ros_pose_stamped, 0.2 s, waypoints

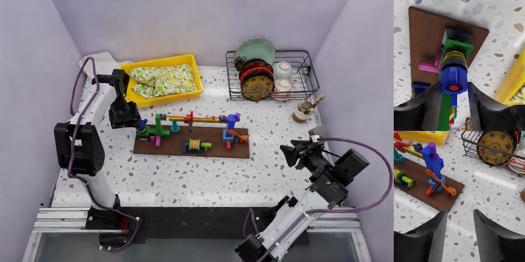R 194 -294 245, 88 42 -22, 44 -90 1, 35. L 350 238 122, -1 -3 -100, 97 26 -1, 35. Camera -159 8 966, 49 -1 -87, 0 -100 1
right_pose: {position: {x: 0.1941, y: -0.2940, z: 0.2454}, orientation: {x: -0.759, y: -0.179, z: -0.611, w: 0.135}}
right_gripper: {position: 0.0355}
left_pose: {position: {x: 0.3501, y: 0.2377, z: 0.1217}, orientation: {x: 0.610, y: 0.792, z: -0.012, w: 0.006}}
left_gripper: {position: 0.0345}

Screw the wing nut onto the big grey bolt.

right_gripper: {position: 0.0365}
left_pose: {position: {x: 0.3523, y: 0.2378, z: 0.1167}, orientation: {x: 0.702, y: 0.712, z: -0.015, w: 0.001}}
left_gripper: {position: 0.0195}
